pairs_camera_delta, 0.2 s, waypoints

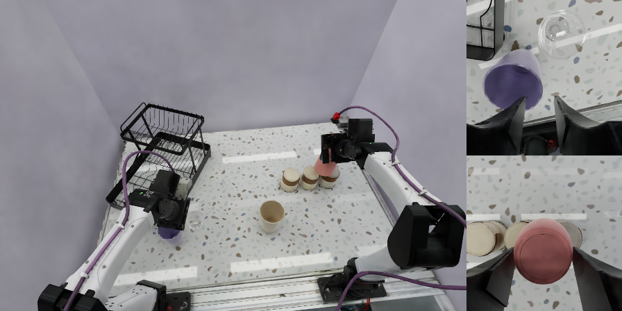R 363 1 862, -5 -11 99, 99 -10 4, 67. L -184 229 765, 9 34 93, 98 11 -14, 34. Camera 873, -3 -63 -78

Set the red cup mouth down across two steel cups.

R: position x=-2 y=+4 z=+7 rotation rx=+0.3 ry=-0.7 rz=+0.0 grip=-3 | L: position x=+6 y=+5 z=+19 rotation rx=+2.4 ry=+0.0 rz=-1.2 grip=-1
